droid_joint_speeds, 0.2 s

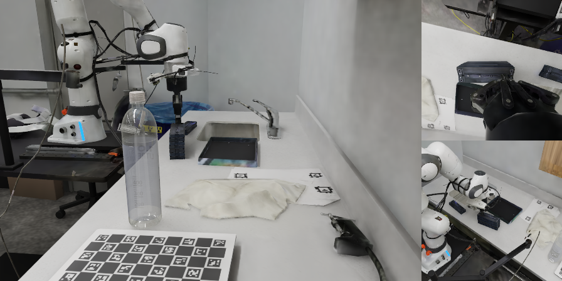R joints 11 -8 -20 -159 -6 152 -13, 381 -49 107, -1 -1 -100, -18 98 -1, 4. Camera 635 -1264 387, -10 95 -28, 99 11 -1

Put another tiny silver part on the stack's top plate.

[0.00, 0.01, 0.00, 0.00, 0.00, 0.00, -0.01, 0.99]
